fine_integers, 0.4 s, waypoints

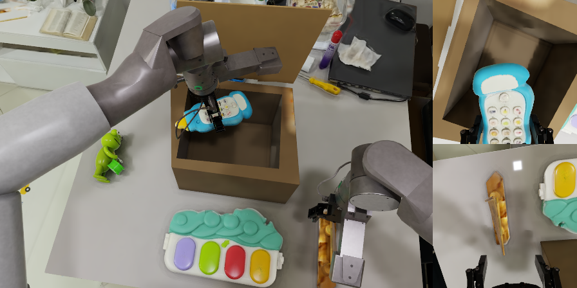R 338 -247 183, -5 -9 -99, 12 99 -10, 70. L 529 32 237, 8 -13 -99, -91 -41 -2, 67. Camera 161 -24 927, 39 6 -92, 14 -99 0
33825,-24684,18325,-1930,-30906,1446,6997,52876,3242,23725,25768,-16689,2171,6695

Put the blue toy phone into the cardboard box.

29562,-26031,13836,2567,-31262,4812,7002,55257,1137,21941,26239,-16077,2246,2668
